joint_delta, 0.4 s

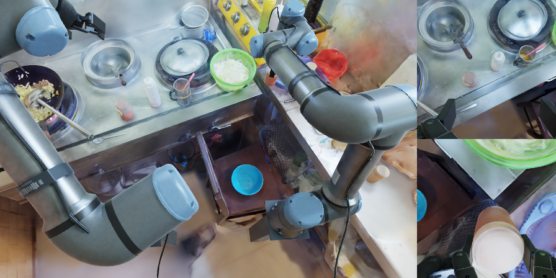R joints -78 -108 -85 -76 90 -56, 629 -310 168, 1 0 -100, 92 -40 1, 52. L joints -57 -73 -74 -101 74 34, 439 341 546, 46 -5 -89, -9 -100 1, 88. Camera -134 25 999, 46 -2 -89, -5 -100 -1

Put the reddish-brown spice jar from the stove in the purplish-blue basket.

R407409638448501421460
